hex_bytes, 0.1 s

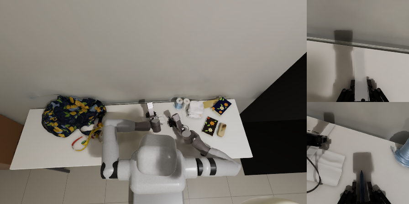R 117 1297 523, -40 55 74, 88 0 47, 20. L -58 1295 593, -16 67 73, 98 0 22, 24. Camera 1309, -2 88 47, 100 2 0

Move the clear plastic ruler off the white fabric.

8428007B4800800800B4484F78D7B5800800800C09
